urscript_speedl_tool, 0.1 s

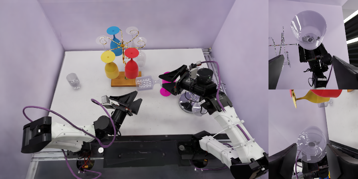R 123 618 439, -70 28 65, 25 96 -15, 56. L -2 659 376, 44 -22 87, -25 -96 -11, 90. Camera 954, -2 84 53, 100 2 0

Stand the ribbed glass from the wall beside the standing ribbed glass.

speedl(in_tool([0.000, 0.000, 0.000, 0.00, 0.00, 0.00]), a=5) # right
rq_move(212) # right
speedl(in_tool([-0.003, -0.006, 0.063, 0.03, -0.15, -0.05]), a=5) # left
rq_move(1) # left
